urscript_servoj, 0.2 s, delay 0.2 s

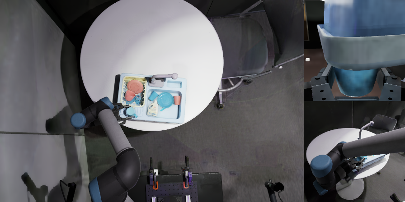R joints -150 -39 68 -32 -160 -1, 561 209 139, 16 -99 -1, 99 16 2, 51. Camera 413 88 1475, 15 -1 -99, -5 -100 0
servoj([-2.6214, -0.6789, 1.1922, -0.5558, -2.7849, -0.0211])
rq_move(103)

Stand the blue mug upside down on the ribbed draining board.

servoj([-2.6216, -0.6705, 1.1975, -0.5648, -2.7848, -0.0217])
rq_move(222)
